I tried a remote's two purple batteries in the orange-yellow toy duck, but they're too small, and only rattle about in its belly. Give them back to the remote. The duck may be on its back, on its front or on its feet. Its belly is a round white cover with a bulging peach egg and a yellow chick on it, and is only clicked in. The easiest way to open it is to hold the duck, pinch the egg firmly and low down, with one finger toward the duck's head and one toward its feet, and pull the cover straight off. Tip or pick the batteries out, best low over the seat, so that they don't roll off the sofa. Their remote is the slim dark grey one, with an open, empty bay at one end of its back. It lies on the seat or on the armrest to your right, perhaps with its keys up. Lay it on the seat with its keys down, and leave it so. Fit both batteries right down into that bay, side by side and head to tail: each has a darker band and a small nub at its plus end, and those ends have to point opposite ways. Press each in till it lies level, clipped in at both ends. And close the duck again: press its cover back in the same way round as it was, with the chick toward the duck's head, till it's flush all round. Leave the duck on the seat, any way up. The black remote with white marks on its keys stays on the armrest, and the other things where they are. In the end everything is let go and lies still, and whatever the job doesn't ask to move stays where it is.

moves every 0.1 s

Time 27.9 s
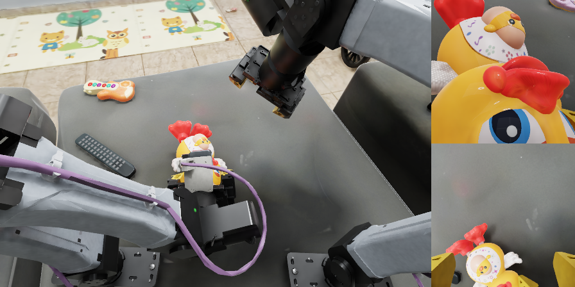C555 R526583340490591540582530452076 L497622317500545589599488506082

R473524474471512513500 L504487508524498500490
R473523474470511513494 L506486508519497498490
R474522474470511512495 L505489507515497498490
R473521474470511512493 L501496506513497501490
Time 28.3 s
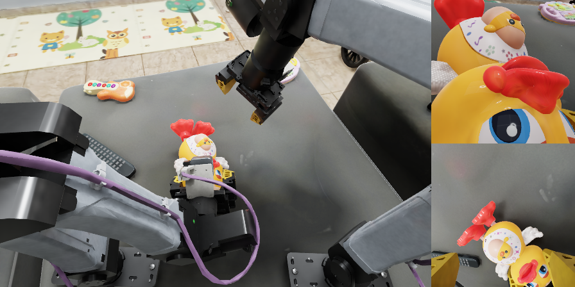C555 R518589339480595523571531436070 L499624318502535594599486503082

R474521474470512512495 L499499505511497502490
R474521473470512512494 L499500505511496502490
R474521474470512512495 L499500505510496502490
R479523476475508509500 L499500504509497502490
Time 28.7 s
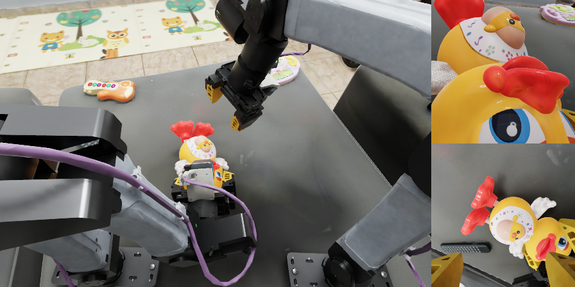C555 R509596336469595505558523422063 L499626319501531595599486504082

R484523479481505506500 L499501503507498502490
R488522480486503503500 L498501502506498502490
R491523481488501502500 L498502501505499503490
R493524481489500500500 L498503501504499503490
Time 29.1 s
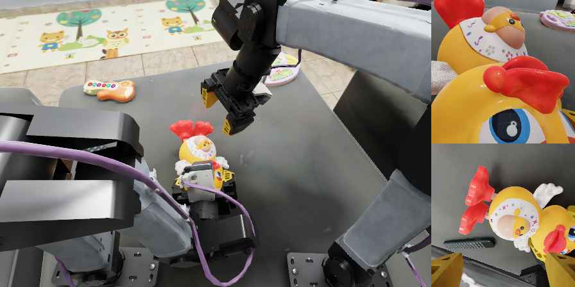C555 R506599336464593501553521418063 L499627319500528596599484504082

R493524481489499500500 L498503501503499503490
R494523481489499499500 L498504500502499504490
R494523480489499499500 L498505500502499504490
R495523480489499499500 L498506500502499504490
